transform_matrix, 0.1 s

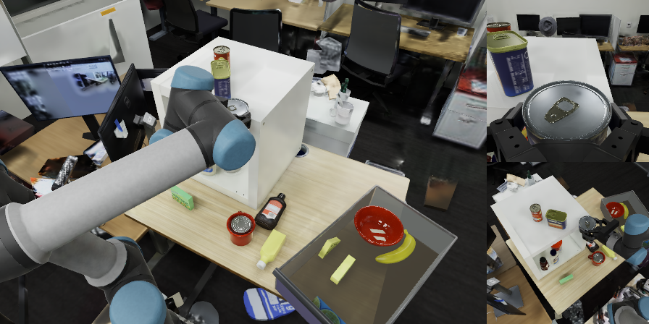R 484 13 449, 95 1 -32, 1 -100 0, 83. Camera -135 -339 975, 62 32 -71, 46 -89 0
matrix: 0.315 0.011 0.949 0.484 0.001 -1.000 0.011 0.013 0.949 -0.002 -0.315 0.449; gripper: 0.083

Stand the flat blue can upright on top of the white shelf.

matrix: 0.314 0.019 0.949 0.508 0.004 -1.000 0.019 0.008 0.949 -0.003 -0.314 0.455; gripper: 0.043
